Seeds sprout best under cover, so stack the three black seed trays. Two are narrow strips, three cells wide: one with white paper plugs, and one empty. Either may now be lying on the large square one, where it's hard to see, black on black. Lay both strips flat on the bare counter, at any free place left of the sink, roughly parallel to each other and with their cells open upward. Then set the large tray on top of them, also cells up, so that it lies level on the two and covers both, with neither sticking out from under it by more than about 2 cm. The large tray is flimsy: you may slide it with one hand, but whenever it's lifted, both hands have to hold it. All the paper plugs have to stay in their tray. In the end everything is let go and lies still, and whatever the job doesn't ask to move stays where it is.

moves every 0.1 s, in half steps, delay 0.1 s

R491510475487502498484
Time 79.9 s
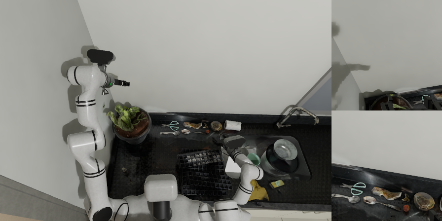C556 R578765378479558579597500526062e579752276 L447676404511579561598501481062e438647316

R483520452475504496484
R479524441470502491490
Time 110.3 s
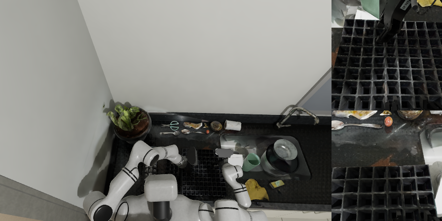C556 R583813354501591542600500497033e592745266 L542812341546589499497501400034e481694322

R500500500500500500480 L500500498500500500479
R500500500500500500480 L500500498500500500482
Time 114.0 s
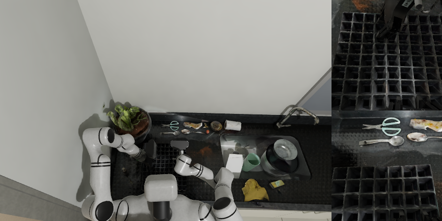C556 R521800359501591541600499499033e566742308 L481800346538592499499500400031e437671332

R493504505 L491508504
R496508503e511484514 L494512503
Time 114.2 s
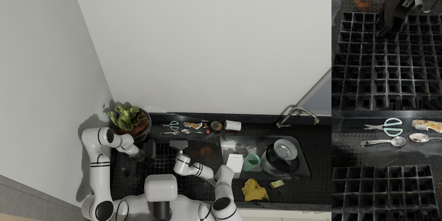C556 R520800360501591541600499500033e566741310 L480800346538593500500500400031e437672332

R498510500e513482516 L496514503
R501510504 L496512503
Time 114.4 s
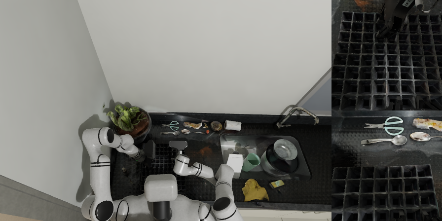C556 R520802359501591541600499499033e567740311 L480801346537593500500500400031e437673332

R500506502 L496508503
L498504502
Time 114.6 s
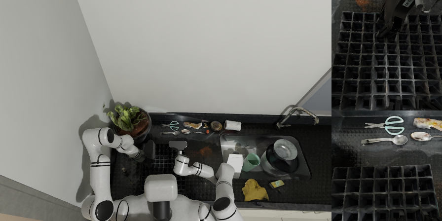C556 R520802360501591541600499500033e568739311 L480802346537593500500500400031e437673333

Re505492507 L498502502
Re505492507 L498502502
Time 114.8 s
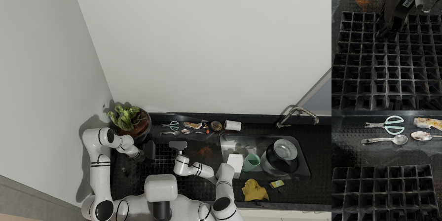C556 R520802360501591541600499499033e568739312 L480802346537593500500500400031e437674333

hold
hold
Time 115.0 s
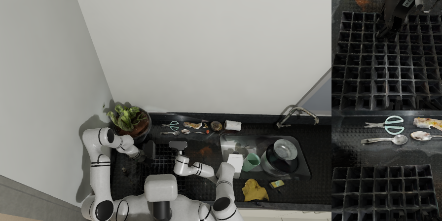C556 R520802360501591541600499500033e568738312 L480802346537593500500500400031e437674333

hold
hold
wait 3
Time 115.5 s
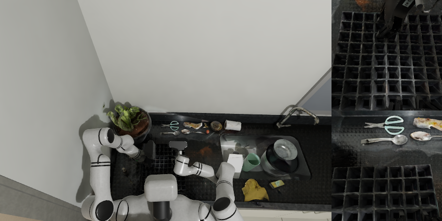C556 R520802360501591541600499500033e568738312 L480802346537593500500500400031e437674333

R500500500500500500514 L498500502500500500515
R500500500500500500513 L498500500500500500515
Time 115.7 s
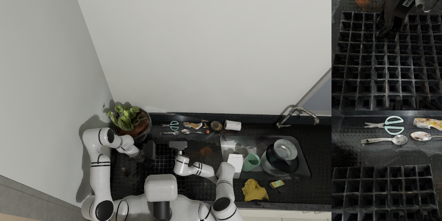C556 R520802360501591541600499500034e568738312 L480802346537593500500500400033e437674333

R500500500500500500510 L498500500500500500512
hold
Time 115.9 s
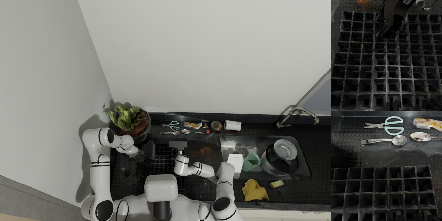C556 R520802360501591542600499499045e568738312 L479803346537593500500500400044e437674333

hold
hold
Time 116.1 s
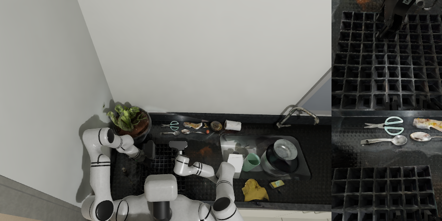C556 R520802360501591542600499499045e568738312 L480802346537593500500500400045e437674333

hold
R500488498 L500488500
R499476496 L498476500
R506462497 L498462502
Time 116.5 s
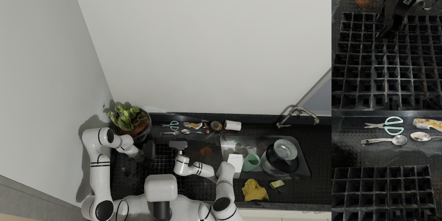C556 R520800359501591541600499500045e568737313 L479800346537593500500500400045e437672332

R511456496 L500454502
R524436496 L502434502
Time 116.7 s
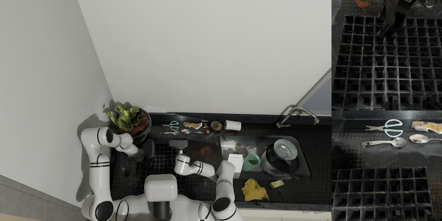C556 R521795359501591541600499500045e568736314 L479796346537593500500500400045e437668330

R529420493 L502416502
R520450498 L505442505
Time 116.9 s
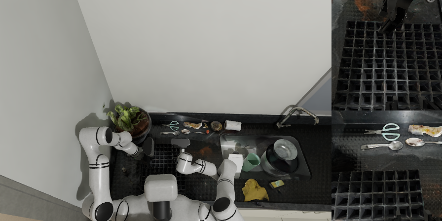C556 R524787358501591541600500499045e569734316 L479788346537593499500499400045e438662328

R506486501 L505478505
hold
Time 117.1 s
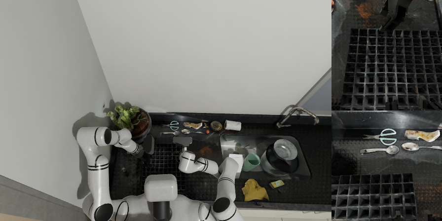C556 R524786358501591541600499499045e570732317 L479786346537593500500500400045e438659326

hold
hold
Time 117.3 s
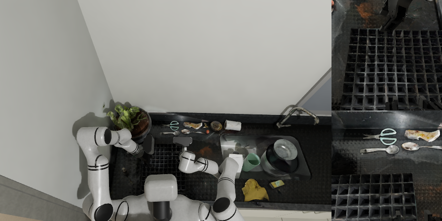C556 R524786358501591541600499499045e570732317 L479786346537593500500500400045e438659326

hold
hold
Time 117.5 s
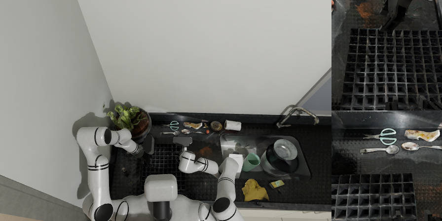C556 R525786358501591541600499499045e570732317 L479786346537593500500500400045e438659326

hold
hold
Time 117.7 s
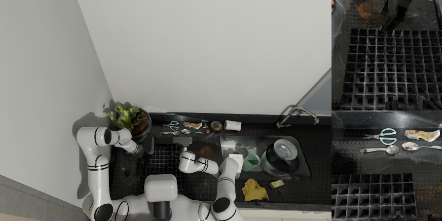C556 R525786358501591541600499499045e570732317 L479786346537593500500500400045e438659326

hold
hold
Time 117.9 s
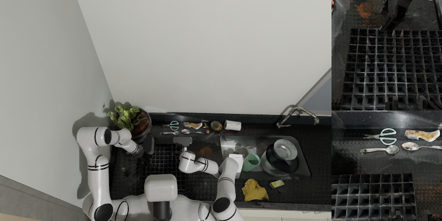C556 R525786358501591541600499500045e570732317 L479786346537593500500500400045e438659326

hold
hold
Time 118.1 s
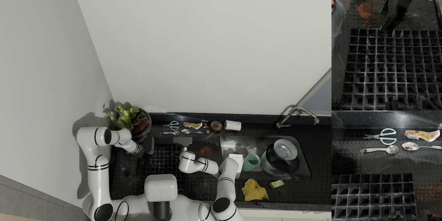C556 R525786358501591541600499500045e570732317 L479786346537593500500500400045e438659326

hold
hold
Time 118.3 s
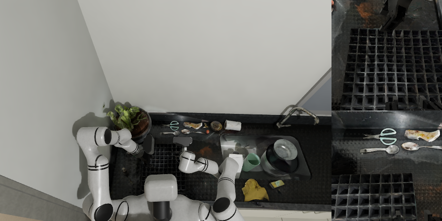C556 R525786358501591541600499500045e570732317 L479786346537593500500500400045e438659326

done
